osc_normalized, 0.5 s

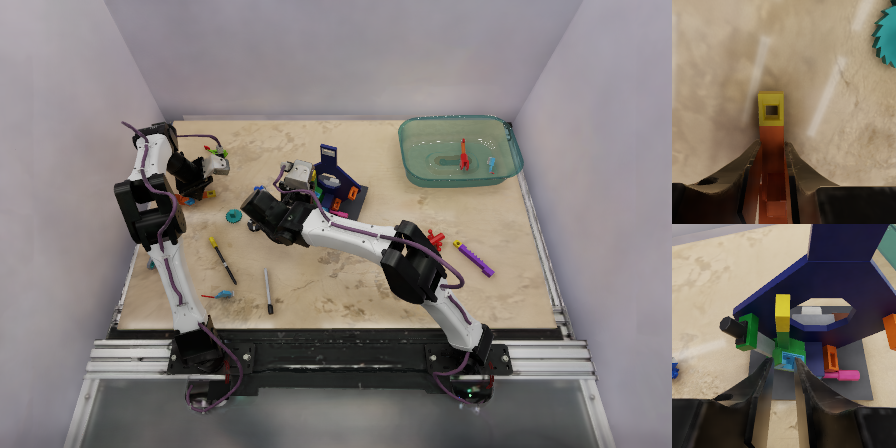R 383 81 157, 92 -30 -25, -31 -95 0, 19. L 460 410 25, 10 -34 -93, -96 -29 0, 18. Camera -155 12 954, 48 0 -87, 0 -100 0

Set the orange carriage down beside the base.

[0.000, 0.000, 0.000, 0.000, 0.000, 0.000, 0.57, 0.007, 0.005, 0.038, 0.000, 0.000, 0.000, 1.00]
